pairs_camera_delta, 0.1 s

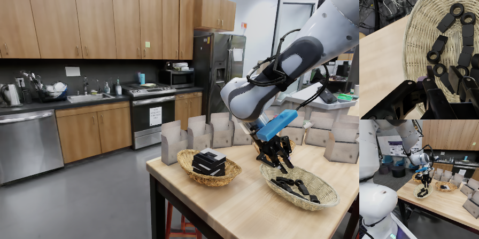R 356 161 659, 57 82 -2, -80 55 -25, 27. Camera 423, 1 -95 -31

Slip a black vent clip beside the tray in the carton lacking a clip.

position x=-5 y=+21 z=-25 rotation rx=-4.3 ry=-2.0 rz=+12.3 grip=+1
